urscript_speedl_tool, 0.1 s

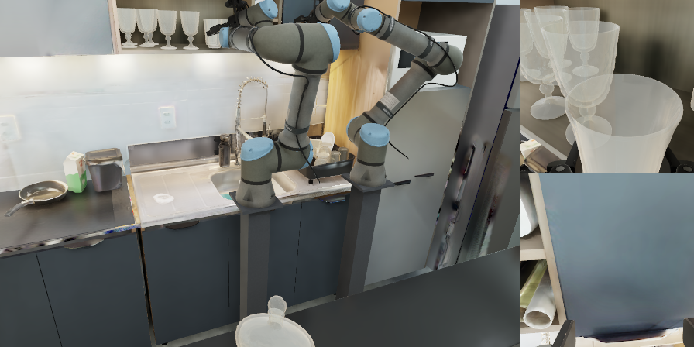R 208 105 1810, -28 34 90, 96 0 30, 88. L -202 141 1748, -79 34 52, 55 0 83, 63. Camera 888, 1 42 91, 100 -3 0

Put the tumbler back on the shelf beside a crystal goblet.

speedl(in_tool([0.000, 0.000, 0.000, 0.00, 0.00, 0.00]), a=5) # right
rq_move(0) # right
speedl(in_tool([0.036, 0.088, 0.138, 0.00, 0.00, 0.00]), a=5) # left
rq_move(188) # left
